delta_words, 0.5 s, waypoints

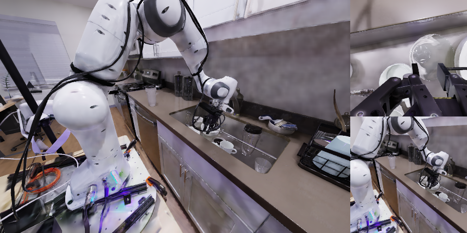R 201 420 604, -31 95 -7, -40 -6 91, 32. Camera 412, -1 45 89, 100 1 0

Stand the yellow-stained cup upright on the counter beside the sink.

R right 87 down 63 near 63 cw 9 tipleft 5 open 1
